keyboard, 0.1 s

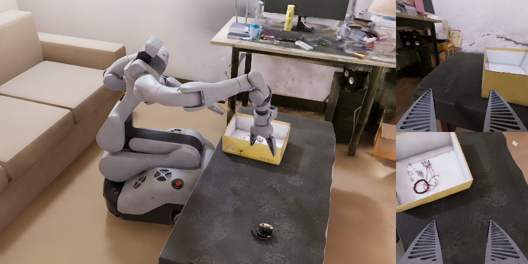R 309 1061 1408, 14 98 15, 74 0 -67, 114. L 147 1121 1896, 92 38 -12, -13 0 -99, 119. Base. Camera 1221, 0 56 83, 100 0 0

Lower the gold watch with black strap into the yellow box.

R> a3 f1 s27 e3
